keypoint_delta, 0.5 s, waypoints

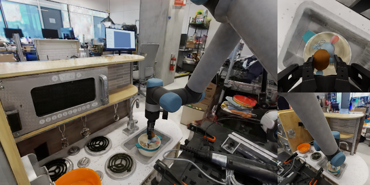R 85 472 598, 1 100 0, -24 0 -97, 38. Camera 572, 2 37 93, 100 -5 0

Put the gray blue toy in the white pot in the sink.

R499515501492500463510500537
